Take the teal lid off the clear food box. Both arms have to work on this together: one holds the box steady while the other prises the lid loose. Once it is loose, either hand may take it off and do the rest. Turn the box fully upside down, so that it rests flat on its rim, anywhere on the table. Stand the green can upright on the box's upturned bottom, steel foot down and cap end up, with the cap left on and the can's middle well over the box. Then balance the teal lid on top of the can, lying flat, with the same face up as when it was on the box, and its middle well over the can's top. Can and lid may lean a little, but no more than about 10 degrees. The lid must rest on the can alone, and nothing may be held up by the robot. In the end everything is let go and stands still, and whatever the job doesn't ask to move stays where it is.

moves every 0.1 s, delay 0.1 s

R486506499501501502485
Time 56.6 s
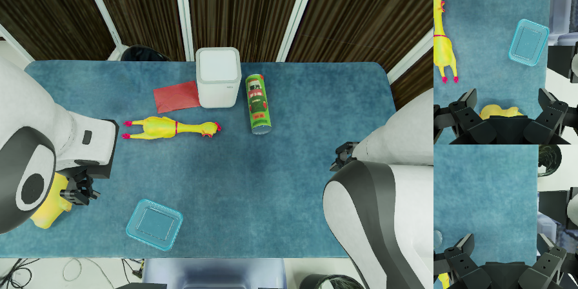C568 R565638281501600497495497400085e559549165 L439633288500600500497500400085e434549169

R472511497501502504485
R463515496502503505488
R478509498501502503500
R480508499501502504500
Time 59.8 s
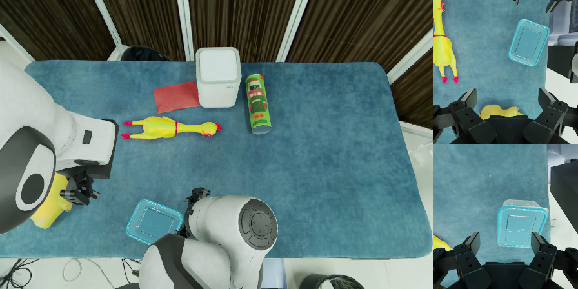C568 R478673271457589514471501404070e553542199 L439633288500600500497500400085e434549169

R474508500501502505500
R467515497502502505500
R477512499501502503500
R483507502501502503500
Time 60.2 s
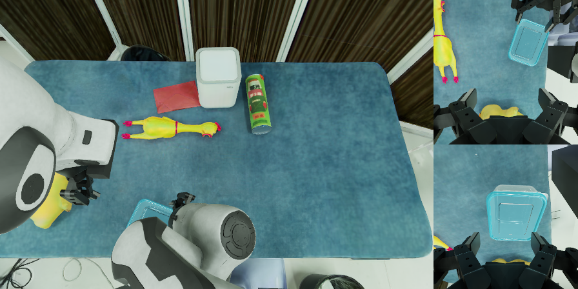C568 R467677270452586516469501405070e545543207 L439633288500600500497500400085e434549169

R485505500501502503500
R483508498
R487508500501501501500
R490504501
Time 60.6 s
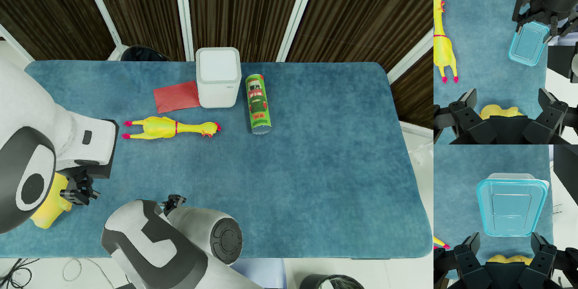C568 R461679270449584518467500406070e540545212 L439633288500600500497500400085e434549169

R492503500501501502500
R493504500
R493504500
R493504500500501501500
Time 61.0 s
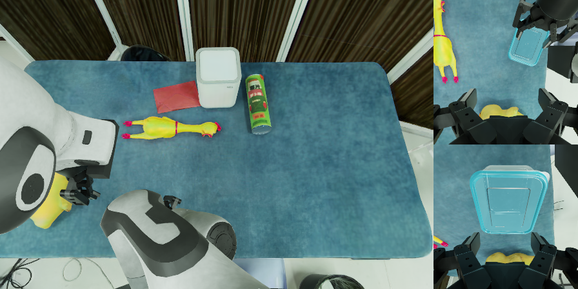C568 R457680270447583520466500406070e537546215 L439633288500600500497500400085e434549169

R493504499
R496503500
R498502501
hold
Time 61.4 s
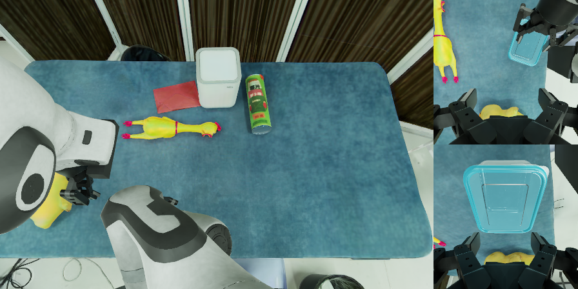C568 R455681270446582520465500406070e535547216 L439633288500600500497500400085e434549169

hold
hold
R500516500 L506508505504505496460
R499531501 L511516511507511492460
R498525502 L508515507505507494460
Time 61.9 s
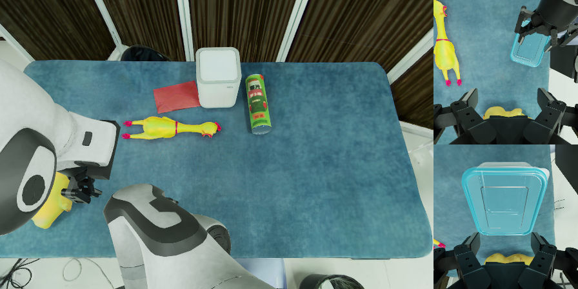C568 R455685269447582520465500406070e533548217 L441634290503600504491504400077e433549169

R498513504500501501500 L507514507505507494467
R498502500 L512513512508511492476
R500507497 L515522513509512489484
R501510500 L513524511509512490493
